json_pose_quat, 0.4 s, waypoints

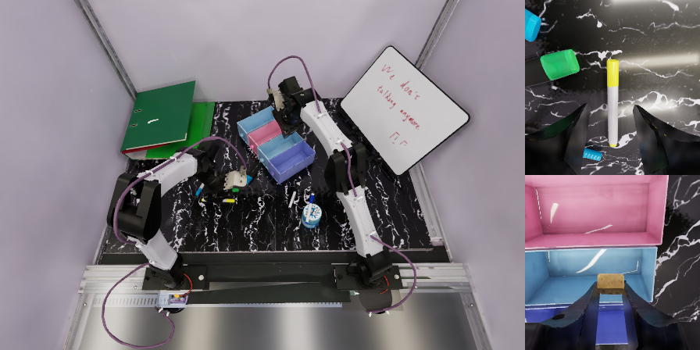R 505 -68 109, 39 27 -88, 56 -83 -1, 21. L 276 171 47, -3 -42 -91, -100 5 0, 45. Camera -193 -18 955, 52 4 -85, 0 -100 -4
{"right": {"position": [0.505, -0.068, 0.109], "rotation": [0.076, -0.928, -0.281, -0.230], "gripper": 0.021}, "left": {"position": [0.276, 0.171, 0.047], "rotation": [0.159, 0.672, -0.708, 0.148], "gripper": 0.045}}

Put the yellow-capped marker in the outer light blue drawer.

{"right": {"position": [0.504, -0.069, 0.111], "rotation": [0.075, -0.928, -0.282, -0.231], "gripper": 0.000}, "left": {"position": [0.269, 0.166, 0.005], "rotation": [0.165, 0.672, -0.707, 0.149], "gripper": 0.044}}
